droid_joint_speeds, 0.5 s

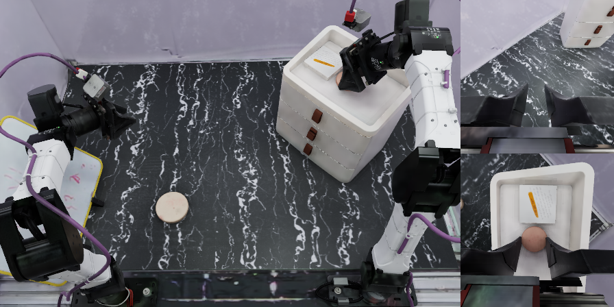R joints -5 107 116 -65 -34 -38, 440 -267 260, 51 50 -70, 69 -72 -1, 55. L joints 17 84 58 -8 61 29, 389 279 201, 64 -71 -27, -74 -67 2, 40. Camera -180 0 950, 51 2 -86, 0 -100 -3

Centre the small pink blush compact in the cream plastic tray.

[0.01, 0.01, 0.02, 0.00, 0.01, 0.01, 0.38, 0.00, 0.00, 0.00, 0.00, 0.00, 0.00, 0.57]
